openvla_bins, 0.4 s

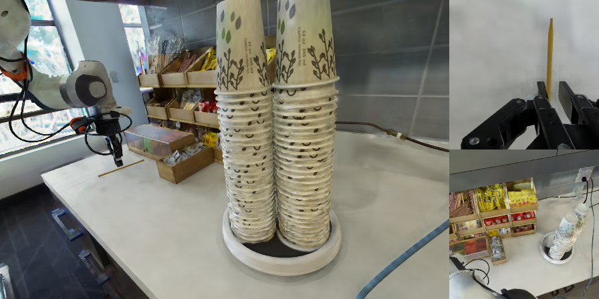R -392 47 812, 9 92 38, -62 -25 75, 21. Camera 341, -11 -92 -38

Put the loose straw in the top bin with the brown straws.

129 134 130 128 127 128 59
